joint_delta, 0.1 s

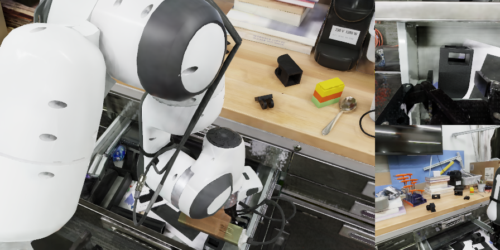R joints -5 34 -7 -144 3 177 -17, 401 -108 137, -5 -6 -100, -6 100 -5, 65. Camera -32 -257 1012, 60 33 -73, 48 -88 0

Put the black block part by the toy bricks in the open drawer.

R485510511513501491486501
